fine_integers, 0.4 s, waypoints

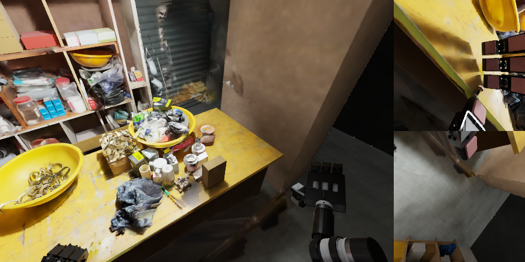R 517 -474 144, 76 18 -62, 19 -98 -6, 117, tips -37 85 167, 69 210 227, 67 239 202, 64 257 170. L 334 405 8, 48 -79 -37, -87 -47 -13, 44, tips -20 -100 155, -23 -142 157, -30 -164 133, -34 -183 108. Base. Camera 112 -4 816, 78 -2 -62, -3 -100 0
51665,-47365,14436,-27020,-2134,-12953,11700,-3663,8466,16737,6880,21041,22693,6676,23862,20246,6424,25734,16992,33445,40522,824,18951,-12510,13847,4446,-2048,-9969,15457,-2341,-14193,15699,-2987,-16363,13349,-3423,-18287,10780,0,0,0

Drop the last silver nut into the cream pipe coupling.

51645,-47372,14428,-27013,-2125,-12956,11700,-3735,8467,16672,6881,21041,22693,6663,23860,20245,6360,25719,16986,33449,40540,881,18942,-12531,13865,3439,-2079,-9968,15433,-2515,-13325,14989,-3519,-15390,12653,-3698,-17336,10118,0,0,-2
